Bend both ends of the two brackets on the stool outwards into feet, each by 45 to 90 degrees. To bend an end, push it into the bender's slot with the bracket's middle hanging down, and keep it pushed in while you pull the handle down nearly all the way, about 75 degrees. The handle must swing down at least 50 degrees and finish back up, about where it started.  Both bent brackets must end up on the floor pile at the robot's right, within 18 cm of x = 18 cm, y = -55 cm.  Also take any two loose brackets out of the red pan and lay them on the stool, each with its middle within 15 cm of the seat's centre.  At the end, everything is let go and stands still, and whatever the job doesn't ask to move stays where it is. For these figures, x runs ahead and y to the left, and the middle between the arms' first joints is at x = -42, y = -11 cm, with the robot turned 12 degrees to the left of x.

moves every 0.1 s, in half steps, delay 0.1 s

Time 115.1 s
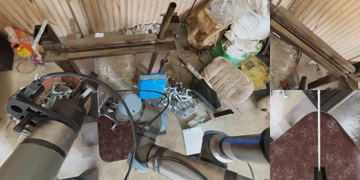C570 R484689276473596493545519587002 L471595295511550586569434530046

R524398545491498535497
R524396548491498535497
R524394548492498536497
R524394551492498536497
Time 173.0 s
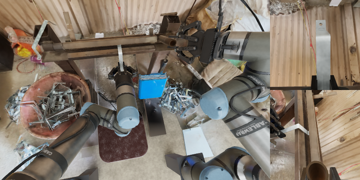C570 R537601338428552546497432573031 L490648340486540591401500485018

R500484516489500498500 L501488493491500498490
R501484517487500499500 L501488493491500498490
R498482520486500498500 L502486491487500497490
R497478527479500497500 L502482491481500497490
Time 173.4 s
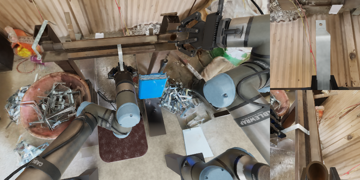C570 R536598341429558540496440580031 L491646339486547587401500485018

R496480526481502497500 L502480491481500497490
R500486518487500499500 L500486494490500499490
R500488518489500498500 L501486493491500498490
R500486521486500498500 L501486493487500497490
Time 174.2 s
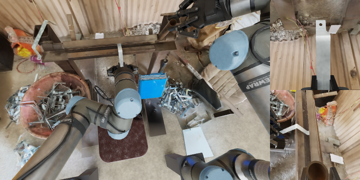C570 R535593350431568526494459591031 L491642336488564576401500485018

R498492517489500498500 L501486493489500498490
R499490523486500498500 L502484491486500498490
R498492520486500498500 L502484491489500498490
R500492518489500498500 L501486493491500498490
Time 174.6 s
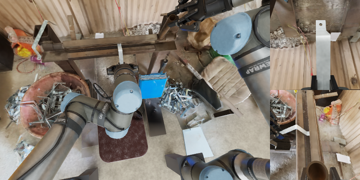C570 R535591353432570520494467594031 L492640334489570571401500485018

R498494517489500498500 L500486494491500498490
R499494513493500499500 L501488496493500499490
R499496513493502499500 L500490494493500499490
R501496511493500499500 L501490493
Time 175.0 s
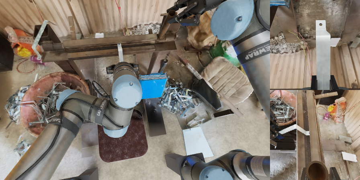C570 R534590355433572516493473596031 L492638333490574566401500485018

R499496513493500499500 L501490493494500498490
R501496511494500498500 L500490494
R501496511496500499500 L501492496496500499490
R501498511496500499500 L501492496497500500490
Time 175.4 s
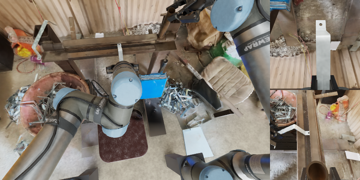C570 R534590357433574512493478597031 L492637332490576564401500485018

R500498508494500500500 L501492496496500499490
R500498508 L502492494
R500498508 L501492496
R500498508497500500500 L500494497497500500490
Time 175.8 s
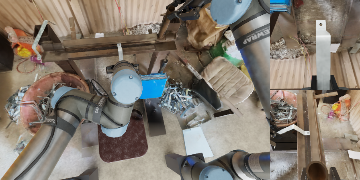C570 R534589359434574510493481598031 L492637331490578562401500485018

R500498506 L501494496
R500498506496500499500 L501494496
R500498506 L501494496499500499490
R502498507496500499500 L501494496
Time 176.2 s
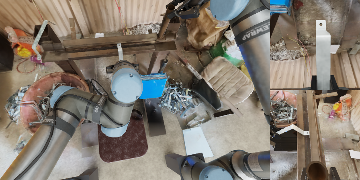C570 R534589359434574508493483598031 L492636331490579561401499485018

R502498507 L501494496496500499490
R502498507496500499500 L500494497
R499498507 L500492497
R499498507497500500500 L500494497499500499490
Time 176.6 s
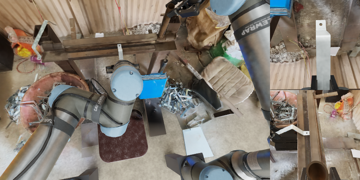C570 R533589360434575507493485599031 L492636330490580559401499485018

R500498506 L500494497
L501494499
L500494500
L500496500
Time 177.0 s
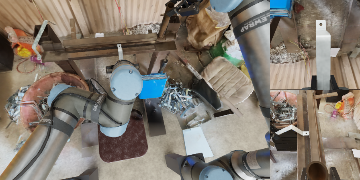C570 R533589361434575506493486599031 L492635330491581559401500485018

hold
L501492493
L502486489
L504474477
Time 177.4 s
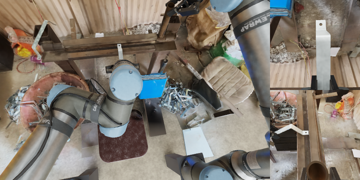C570 R533589361434575506493486599031 L492634329491580559401500485018

L504466474
L507448456
L509436444
L510432437
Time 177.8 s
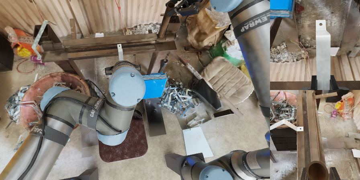C570 R534589361434575506493486599031 L493627323491581559401500485018

L509438444
L506464466504464474490
L502484486507428447490
L500500500510400429490
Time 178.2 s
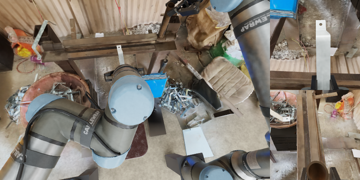C570 R534589361434575506493486599031 L494618315491580559404509473018

L500502500510402429490
L501502501511402430490
L500504500511402430490
L500504500510402429490
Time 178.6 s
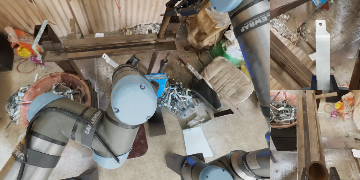C570 R534589361434575506493486599031 L494618315491580559452548427018

L500502500511402427490
L501502501511402427490
L501502501510402429490
L501502501510402429490
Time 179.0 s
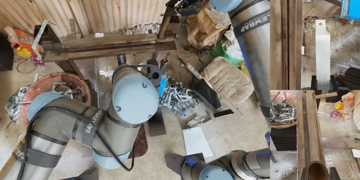C570 R534589361434575506493486599031 L494618314491580559528559424018

L501502501510404429490
L500502500507438456490
L500502500502474483490
hold
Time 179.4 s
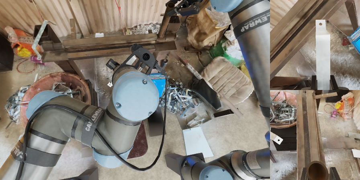C570 R534589361434575506493486599031 L494618314491580559579542455018

hold
hold
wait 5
L499502501503498497490
L499510504504494490490
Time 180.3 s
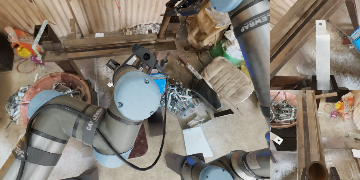C570 R534589361434575506493486599031 L495618314491581559579542455018

L498518506507486480490
L499526507511478470490
L496532507513470461490
L495536506516466452490
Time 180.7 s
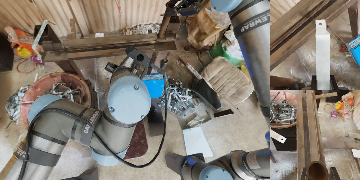C570 R534589361434575506493486599031 L495622316496578562588532465018

L492538503517462448490
L493538499516460442490
L491538495516460440490
L488534489516462437490
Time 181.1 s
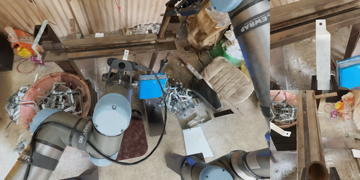C570 R534589361434575506493486599031 L494629316505571570599502490018

L488532484516464437490
L487528478515466438490
L491524474512470441490
L491518471510476447490
